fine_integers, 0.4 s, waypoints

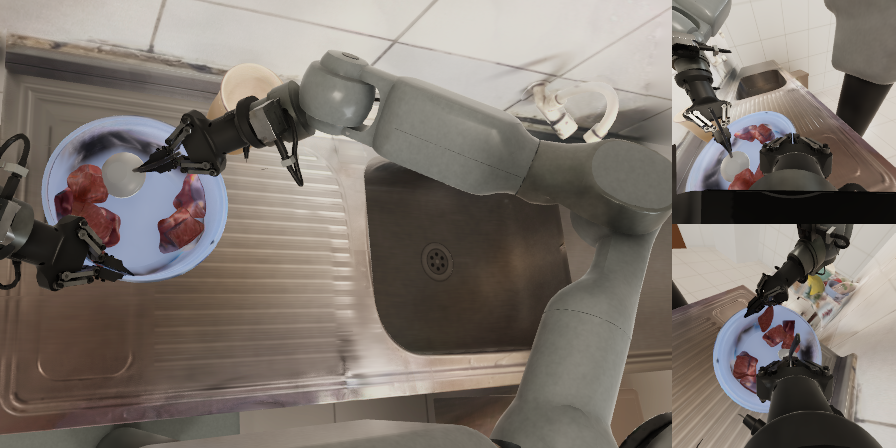R 440 75 208, -14 64 -76, 78 54 31, 5. L 285 95 209, -16 -81 -57, -95 29 -14, 5. Camera 139 213 1020, 25 -46 -85, -7 -89 46
43965,7505,20834,-10849,-23726,-7696,549,28463,9520,20887,13029,-19115,8457,505

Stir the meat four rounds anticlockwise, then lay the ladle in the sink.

43473,8412,20640,-10875,-23437,-7482,0,28463,9520,20887,13030,-19111,8453,0
